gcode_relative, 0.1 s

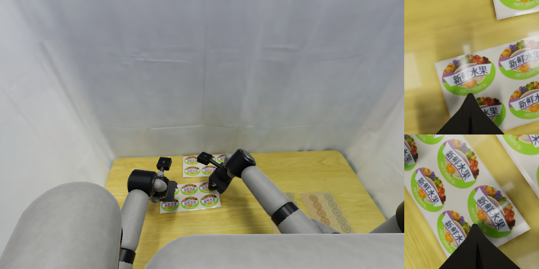R 447 40 36, -2 48 -88, 83 -48 -27, 0. L 425 199 34, 38 -12 -92, -16 -98 6, 0. Base. Camera 63 64 704, 70 1 -71, 0 -100 -1

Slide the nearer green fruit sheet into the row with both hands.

T1 G91 G1 X1.2 Y-1.3 Z-1.9 A-0.2 B0.0 C-0.5 S0.0
T2 G91 G1 X-0.6 Y0.5 Z-2.9 A0.0 B0.4 C-0.1 S0.0
